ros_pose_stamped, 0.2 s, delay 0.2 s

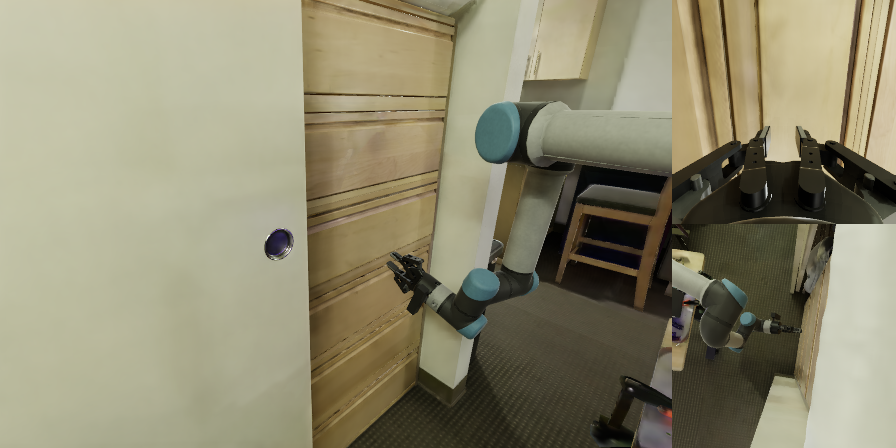R 735 -42 267, 95 0 31, -31 0 95, 31. Camera 190 708 734, 69 -63 -35, -68 -74 1
pose: {position: {x: 0.7347, y: -0.0420, z: 0.2670}, orientation: {x: 0.415, y: 0.416, z: 0.571, w: 0.573}}
gripper: {position: 0.0312}

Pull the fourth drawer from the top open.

pose: {position: {x: 0.7560, y: -0.0403, z: 0.1786}, orientation: {x: 0.406, y: 0.405, z: 0.579, w: 0.580}}
gripper: {position: 0.0311}
